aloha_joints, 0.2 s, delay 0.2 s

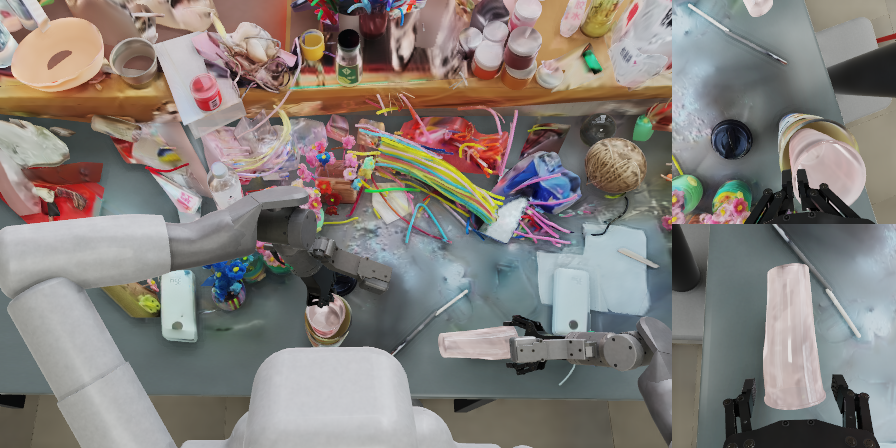R joints -55 72 20 -103 4 -20 46, 248 -333 86, 19 55 -81, 96 5 26, 72. L joints -111 30 115 -110 -62 45 -46, 302 19 243, -15 -25 -96, -96 26 8, 5. Camera 21 5 1315, 36 0 -93, 1 -100 0
[-1.943, 0.526, 2.008, -1.923, -1.081, 0.780, -0.803, 0.07, -0.959, 1.256, 0.352, -1.790, 0.067, -0.349, 0.798, 0.99]

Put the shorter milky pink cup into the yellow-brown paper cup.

[-1.934, 0.515, 2.016, -1.918, -1.073, 0.775, -0.799, 0.21, -0.959, 1.256, 0.352, -1.790, 0.067, -0.349, 0.798, 1.00]
